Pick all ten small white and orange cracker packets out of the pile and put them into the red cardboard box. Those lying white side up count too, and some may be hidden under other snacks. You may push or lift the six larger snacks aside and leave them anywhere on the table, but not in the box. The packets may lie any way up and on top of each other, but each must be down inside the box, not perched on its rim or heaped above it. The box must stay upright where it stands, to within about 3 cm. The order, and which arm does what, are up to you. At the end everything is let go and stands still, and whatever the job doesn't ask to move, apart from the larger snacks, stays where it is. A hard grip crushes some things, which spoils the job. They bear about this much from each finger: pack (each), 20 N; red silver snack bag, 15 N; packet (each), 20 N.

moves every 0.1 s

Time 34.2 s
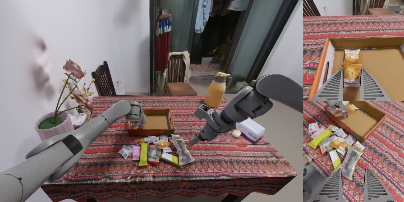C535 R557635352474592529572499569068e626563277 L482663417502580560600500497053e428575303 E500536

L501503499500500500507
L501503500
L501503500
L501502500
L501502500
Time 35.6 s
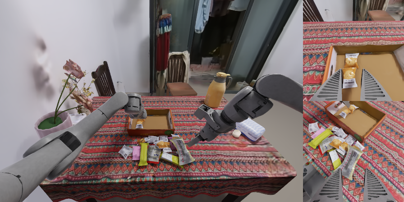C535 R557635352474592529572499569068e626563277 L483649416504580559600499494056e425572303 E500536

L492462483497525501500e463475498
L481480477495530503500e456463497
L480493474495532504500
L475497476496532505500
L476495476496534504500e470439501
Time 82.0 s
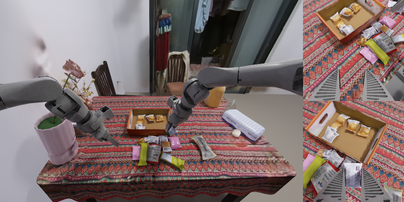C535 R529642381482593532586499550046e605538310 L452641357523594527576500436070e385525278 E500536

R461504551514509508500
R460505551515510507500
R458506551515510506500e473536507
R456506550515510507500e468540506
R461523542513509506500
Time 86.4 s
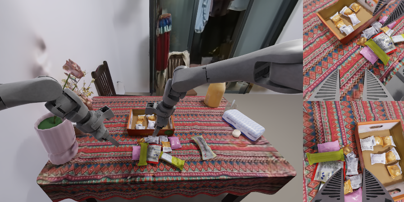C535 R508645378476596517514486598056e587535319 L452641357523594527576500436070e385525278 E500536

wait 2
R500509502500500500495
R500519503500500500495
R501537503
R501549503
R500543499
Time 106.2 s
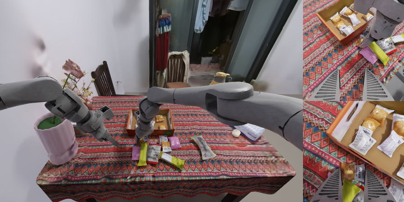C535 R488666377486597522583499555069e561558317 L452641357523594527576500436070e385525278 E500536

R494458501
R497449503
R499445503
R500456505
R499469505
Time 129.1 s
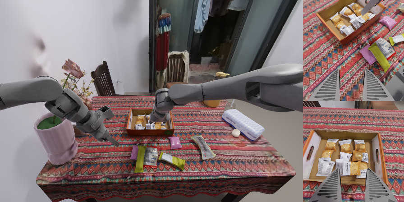C535 R513646396495587549599499512078e590546316 L452641357523594527577500436070e385525278 E500536

R543477463497481499500e562459479
R554488456497479498500
R552489457497479499500
R554493454496479499500
R554494454496479498500
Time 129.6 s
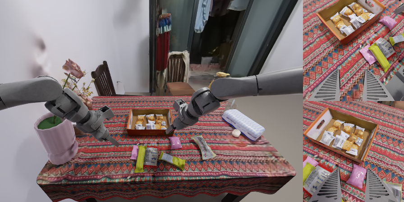C535 R538642374480590539588499548078e617533300 L452641357523594527577500436070e385525278 E500536

R552494455496480498500
R550494457497481498500e533505449
R538496468498487498500e523508460
R526498477498492498500
R512498490499496499500
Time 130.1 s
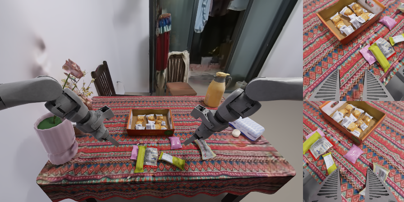C535 R556640358474592529573499568078e630533282 L452641357523594527577500436070e385525278 E500536

R506500497
R503501499
R503501499
R503501500
R503501500
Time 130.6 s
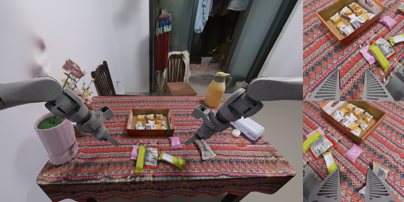C535 R556640358474592528573500569078e630533281 L452641357523594527577500436070e385525278 E500536

hold
hold
hold
hold
hold
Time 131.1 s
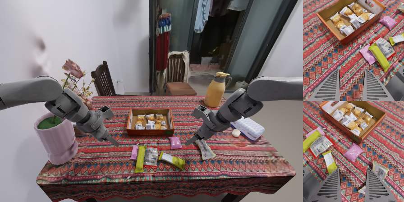C535 R557640357474592528572499569078e630533281 L452641357523594527577500436070e385525278 E500536

hold
hold
hold
hold
hold
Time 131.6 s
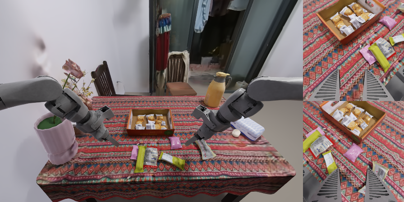C535 R557640357474592528572499569078e630533281 L452641357523594527577500436070e385525278 E500536

hold
hold
hold
hold
hold
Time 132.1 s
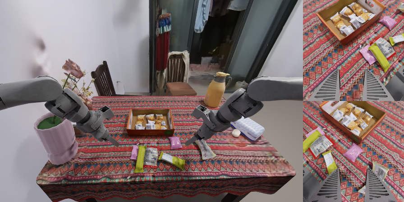C535 R557640357474592528572499569078e630533281 L452641357523594527577500436070e385525278 E500536

done
